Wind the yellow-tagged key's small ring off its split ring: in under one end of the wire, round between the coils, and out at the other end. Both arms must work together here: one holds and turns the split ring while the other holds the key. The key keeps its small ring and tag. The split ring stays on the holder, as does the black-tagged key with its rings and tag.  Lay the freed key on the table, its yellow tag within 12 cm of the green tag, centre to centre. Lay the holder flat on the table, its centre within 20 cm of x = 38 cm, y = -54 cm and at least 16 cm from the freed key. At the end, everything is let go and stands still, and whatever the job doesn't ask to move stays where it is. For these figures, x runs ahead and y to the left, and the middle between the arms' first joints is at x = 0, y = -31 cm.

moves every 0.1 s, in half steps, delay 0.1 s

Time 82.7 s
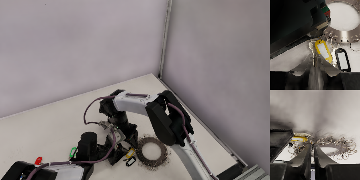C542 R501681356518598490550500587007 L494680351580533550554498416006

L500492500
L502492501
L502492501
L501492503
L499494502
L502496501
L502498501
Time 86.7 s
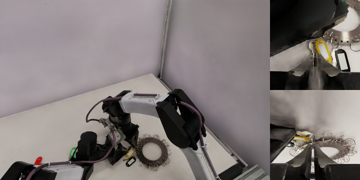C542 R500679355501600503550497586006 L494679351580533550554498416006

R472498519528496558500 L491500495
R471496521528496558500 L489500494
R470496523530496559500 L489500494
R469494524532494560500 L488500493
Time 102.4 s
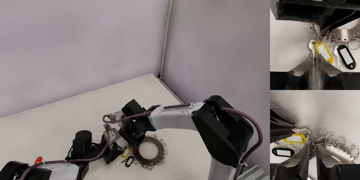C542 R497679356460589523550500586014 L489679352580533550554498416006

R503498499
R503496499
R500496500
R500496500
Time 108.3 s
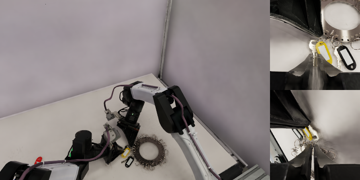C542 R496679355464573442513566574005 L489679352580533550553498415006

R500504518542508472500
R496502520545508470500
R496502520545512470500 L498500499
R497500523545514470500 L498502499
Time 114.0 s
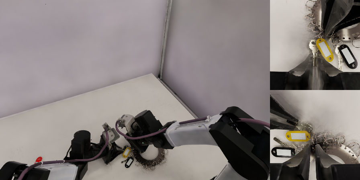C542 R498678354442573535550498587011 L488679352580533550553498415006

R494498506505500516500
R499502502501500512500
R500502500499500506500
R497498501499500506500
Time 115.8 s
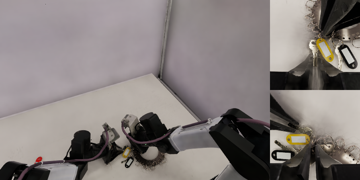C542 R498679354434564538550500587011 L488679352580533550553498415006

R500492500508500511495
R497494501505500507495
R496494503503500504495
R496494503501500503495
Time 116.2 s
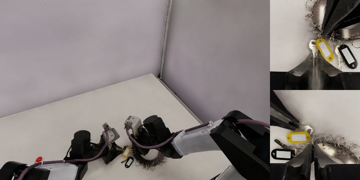C542 R498678354431561540550500587006 L488679352580533550553498415006

R499496502502500501495
R499496502502500501495
R505504496494500490504
R512512490486502479500
R514512491479502466500 L500500500
R514512491473500454500
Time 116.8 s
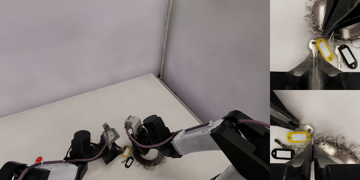C542 R498678354433564537550502586006 L488679352580533550553498415006

R513510493471500448500 L501500498
R516518491471500444500
R522522484471498439500 L501500498
R523520483471498439500
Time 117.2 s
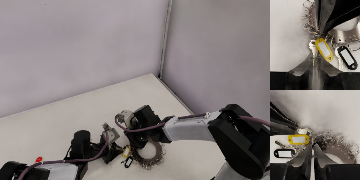C542 R497677356446579530552503585006 L488679352580532550553499415006

R523516483471496439500
R524514481471496439500
R526512480471494439500 L499500497
R527510478469494438500 L501498498
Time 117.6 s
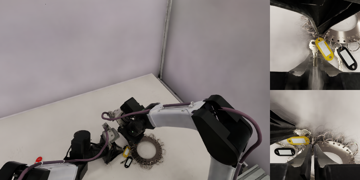C542 R495677357464591519553503585006 L488679352580532550553499415006

R530508477469494438500
R531506476469492438500
R535506473468492437500 L499498497
R536502471468492437500
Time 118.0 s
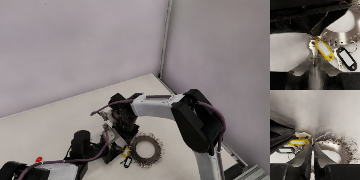C542 R494678358484598507553503585006 L488679352580533550553498416006

R534502470468492437500 L501496498
R533500472469492438500 L501496498
R532500474475494448500 L501494498
R531498476481494458500 L501494498
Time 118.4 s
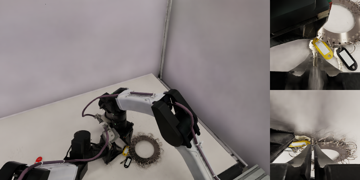C542 R492680359502600496552502586006 L488679352580533550554498416006

R530496477486496467500 L501494498
R525496479488496471500 L501492498
R524496481491496475500 L499492497
R525498479492496477500 L498492495
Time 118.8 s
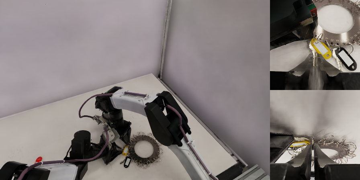C542 R492680359507600493552502585006 L488679352580533550554498416006

R526496477493496478500 L497494494
R525494479492494480500 L497498494
R525496479494494481500 L498498495
R524496481494494481500 L500498496
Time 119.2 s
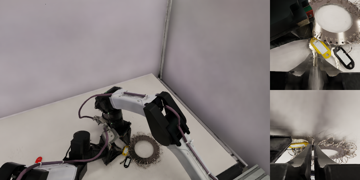C542 R492680359508599492552502585006 L488679351580534550554498416006

R522496480494494481500 L500496496
R520496483494496486500 L501496498
R520496488495498488500 L501496498
R516494491495500493500 L502494501
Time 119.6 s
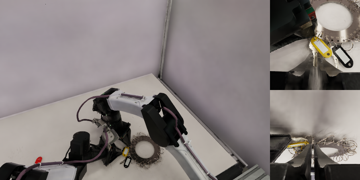C542 R494680357515599492550500587006 L488679350580534550554497416006

R512496495 L502496501
R505498498
hold
hold
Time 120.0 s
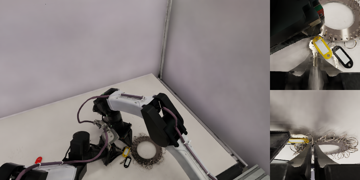C542 R495679356517598490550500587006 L488678350580533550554498416006

hold
hold
hold
hold
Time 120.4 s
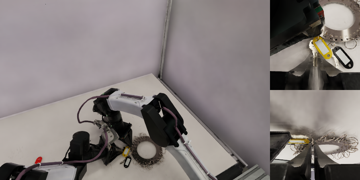C542 R495679356518598490550500587006 L488678350580533550554498416006

L501504498
L501504498
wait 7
L497502496
L496502495
L492502494
L493498492
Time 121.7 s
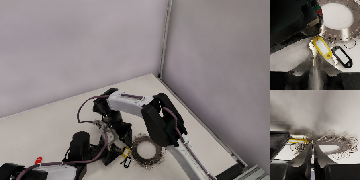C542 R495679356517598490550500587006 L488678349580533550553498415006

L494496494
L495496497
L496494500
L496494500
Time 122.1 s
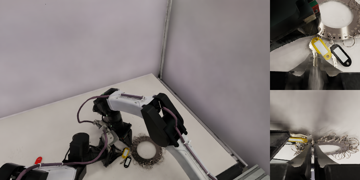C542 R495680356517598489550501587006 L488679349580533550553498415006

L496494500
L496494500
L496494500
L496498500
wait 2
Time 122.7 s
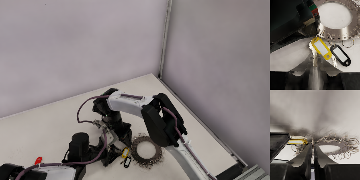C542 R494680356516598490550501587006 L487678349580533550553498415006

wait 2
R494502506507500508500
R486504513513500518500 L497500501
R485502515519500528500
R488494514525500538500 L497500501
R487492516527500544500 L496500503
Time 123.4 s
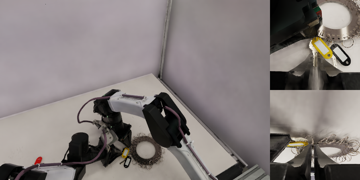C542 R494680355509599495550500587006 L487678349580533549553498415006

R486490518527500546500 L495498504
R483488518527500548500 L498498504
R486486518526500550500 L501498503
R485486519526500550500 L501498503
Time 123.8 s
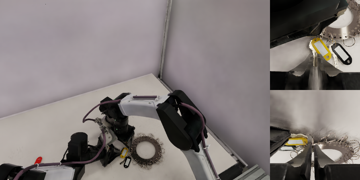C542 R494680355491599506549499587006 L486678349580533550554497416006

R485484519526500553500 L501498503
R483482518526500553500 L500498504
R483482518526500553500 L500498504
R483480520527498551500 L500498504
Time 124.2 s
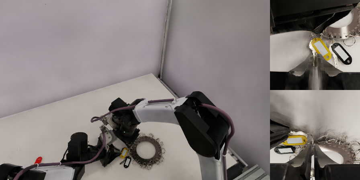C542 R495679355472594517550500587006 L486678349580533550553497415006

R481480519529498552500 L500498504
R481478519529498552500 L500498504
R482476517531498553500 L500498504
R484478517529498552500 L499498506
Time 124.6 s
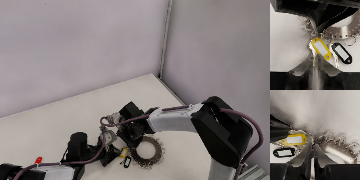C542 R495679355454585527550499587006 L486678349580533550553498415006

R486480513527498551500 L500498504
R490484510521498541500 L500498504
R492488507515498531500
R496492503508500523500 L500502500
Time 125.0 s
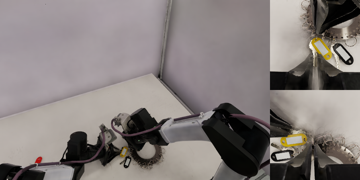C542 R495679356441573535550499587006 L486678350580533550553498416006

R501496498504500518500
R504496497502500513500 L501504498
R505496496501500512500 L501504498
R505496496500500509500 L501504498
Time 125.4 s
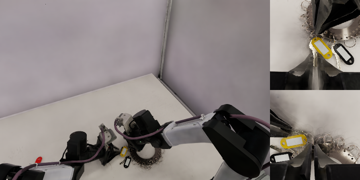C542 R494679356439570536549499587006 L486677350580533550554498416006

R505496496500500509500
R505496496500500509500 L501504498
R505496496500500509500
R504496497499500506500
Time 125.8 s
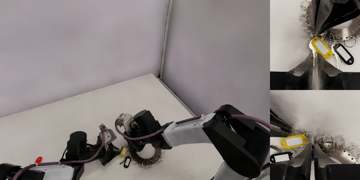C542 R495679356437569536549499587006 L486677350580533550553498415006

R501496498
hold
hold
hold
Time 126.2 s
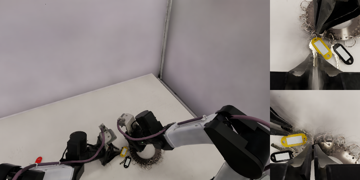C542 R495678356436568536549501587006 L486677350580533550553498415006

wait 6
R500500500 L501502503
L503504504
L503502506
L505504507
R498502499500500500514 L503504506
R499502497500500500505 L503508504
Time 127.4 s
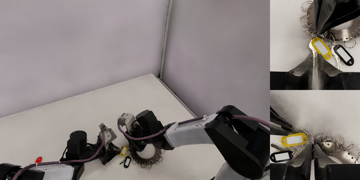C542 R495678356436568536550501587007 L486676350581532550553499415006

L504510502
R497502496500500500495 L502510501
R496500498 L502510501
R496500498 L502510501
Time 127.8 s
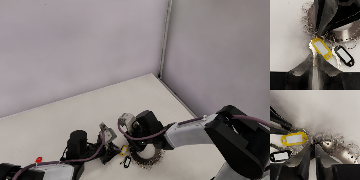C542 R496678356437568537550500586011 L486677351581532550553499415006

R496500498 L502508501
R496500498 L500506500
R496500498
R503504495495500493500
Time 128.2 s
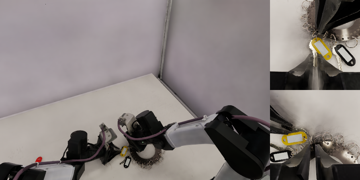C542 R496678356437568537550500586011 L486678351580533550553498415006

R509510491489500483500
R512508490482500470500
R509504491476500460500
R506504492473498456500
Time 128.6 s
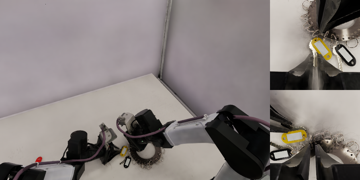C542 R496677357442574535552500586011 L486678351580533550554498416006

R509512487472498451500
R518518483468498449500
R519518481467498446500
R521516482467496446500
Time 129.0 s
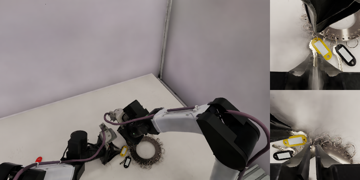C542 R494676358456586526552501585011 L486678351580533550554498416006

R522514480469496447500
R527514476469496447500
R527512474467496446500
R529512475467496446500
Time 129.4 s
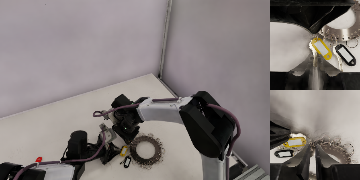C542 R492677359473595516552500586011 L486678351580533550554498416006

R529510475467496446500
R533510472466496445500
R534508470466496445500
R531506471466496445500
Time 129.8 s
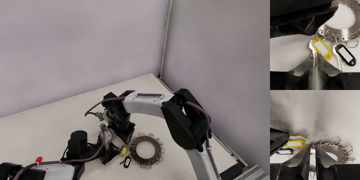C542 R491678360491599505551500586011 L486678351580533550554498416006

R532504469466496445500
R528502472473498454500
R528500472477498463500
R530498473482500470500
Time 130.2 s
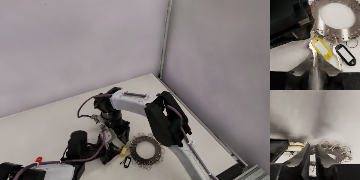C542 R490681360507600497550500586011 L486678351580533550554498416006

R526494477485500476500
R523496478487498482500
R523498478489498483500
R523498478488498484500
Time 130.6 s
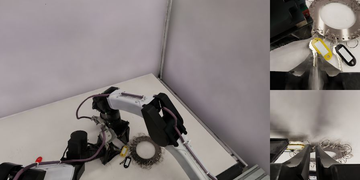C542 R491680360510599495551500586011 L486678351580533550554498416006

R520498479490498485500
R519498481490498485500
R517500482491498486500
R516498483492498489500
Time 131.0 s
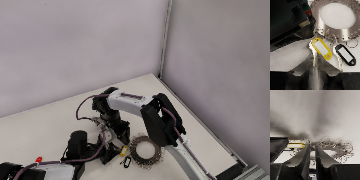C542 R491681359513599493551500586011 L486678351580533550554498416006

R514496487495500493500
R511494492
R507496499
R504498500
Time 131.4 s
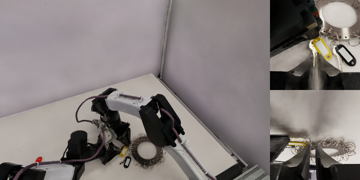C542 R493680357517598490550500587011 L486678351580533550554498416006

hold
hold
hold
hold
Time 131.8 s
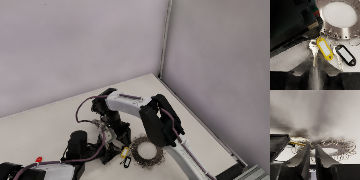C542 R493680357517598490550500587011 L486678351580533550554498416006

hold
R504500497
R506500494
R506500492
R509500491
R508500493500498500495
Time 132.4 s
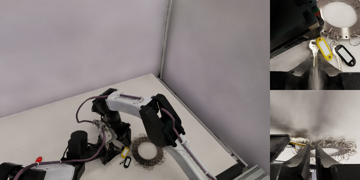C542 R494680357517598490551500586011 L486678351580533550553498415006

R507500495500498500495
R505498496500498500495
R505498498
R505498498
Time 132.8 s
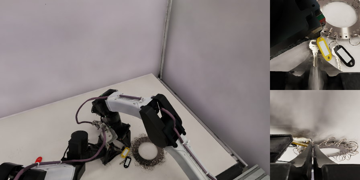C542 R494680356517598490550500586003 L487678350581533549553498415006

R505498498
R495500504506498510504
R487502511510498519500
R484500514517498532500
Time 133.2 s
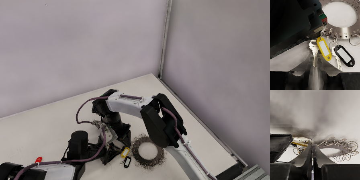C542 R494680356514599492550499586003 L487678350581532549553498415006

R480498517521498541500
R479496518525498547500 L496502498
R477494522527498548500 L496502498
R478494525526498550500
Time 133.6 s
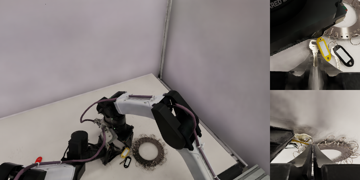C542 R494679354497600503550499587003 L487678350581532549552498415006

R477492526527498551500 L497498501
R476492528527498551500 L496498500
R475490530527498551500 L496498500
R475490530527496551500 L496498500
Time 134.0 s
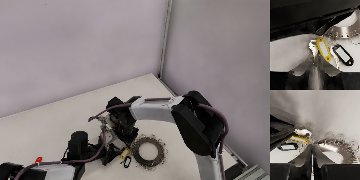C542 R495678354477596513550500586003 L487678350581532549552498415006

R476488528530496550500 L496498500
R475488530530496550500 L496498500
R475488530532496551500 L496498498
R474486532532496551500 L496496500
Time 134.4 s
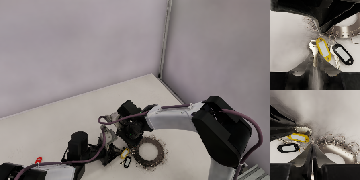C542 R495677353457587524550501587003 L487679349581533549552497415006

R474484532534496552500 L497494501
R476482533534496552500 L497492501
R477482531534496552500 L498492499
R481484528533498549500 L501492498
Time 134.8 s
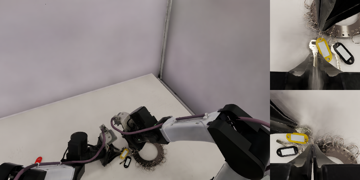C542 R495676354439572534549501587003 L486679350580533550553497415006

R483486523531498548500 L501492498
R488492518522500535500 L503494499
R492496516515500524500 L505494496
R496502512506502514500 L506496497
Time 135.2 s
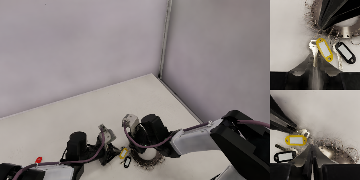C542 R495675355428556541549499587003 L485678350580533551554498416006

R500508509503502511500 L506496497
R501512507501502507500 L506498497
R501512507 L506500497
R500512509 L506500497
